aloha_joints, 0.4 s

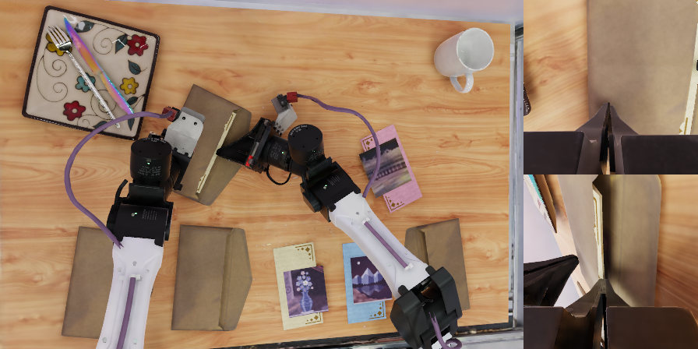R joints 32 148 109 3 -29 70, 477 124 18, 34 78 -52, -21 -48 -86, 1. L joints -7 115 76 -15 10 14, 467 228 28, 54 -24 -81, -40 -92 1, 0. Camera 448 204 857, -2 -18 -98, 1 -98 18
[-0.117, 2.015, 1.322, -0.253, 0.175, 0.237, 0.00, 0.564, 2.581, 1.901, 0.058, -0.503, 1.224, 0.01]

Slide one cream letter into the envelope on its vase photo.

[-0.117, 2.027, 1.318, -0.271, 0.178, 0.234, 0.00, 0.564, 2.583, 1.906, 0.052, -0.502, 1.224, 0.17]
